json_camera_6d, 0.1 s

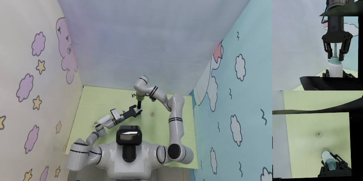R 23 111 1191, -2 47 88, -15 87 -47, 29. L 22 138 1243, 86 -44 25, 51 77 -39, 42. Camera 1316, 2 -47 -88
{"right": {"position": [0.023, 0.111, 1.191], "rotation": [0.988, 0.145, -0.053, -0.153, 0.870, -0.470], "gripper": 0.029}, "left": {"position": [0.022, 0.138, 1.243], "rotation": [0.024, -0.467, -0.884, 0.506, 0.768, -0.392], "gripper": 0.042}}

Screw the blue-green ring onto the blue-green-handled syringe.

{"right": {"position": [0.023, 0.112, 1.193], "rotation": [0.854, 0.467, -0.228, -0.519, 0.748, -0.414], "gripper": 0.000}, "left": {"position": [0.022, 0.138, 1.244], "rotation": [0.025, -0.467, -0.884, 0.507, 0.768, -0.392], "gripper": 0.000}}
